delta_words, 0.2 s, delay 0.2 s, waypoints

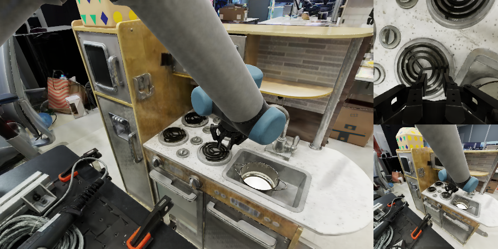R 117 458 561, -13 97 20, 97 16 -17, 26. Camera 516, -2 54 84, 100 4 0

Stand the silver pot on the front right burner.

R right 150 down 16 near 76 tipaway 16 ccw 12 tipright 3 open 1
